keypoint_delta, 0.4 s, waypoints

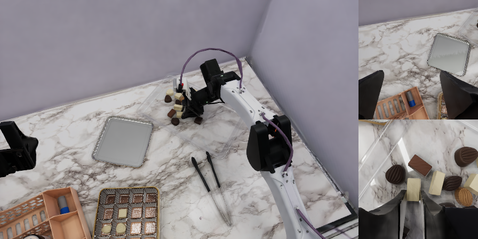R 15 739 488, -80 60 -4, -2 4 100, 19. L -350 429 208, -13 42 90, 99 -1 15, 87. Camera 765, 0 85 53, 100 0 0

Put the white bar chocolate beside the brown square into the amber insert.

R500452490497498519498495496 L500500500500500500500500500
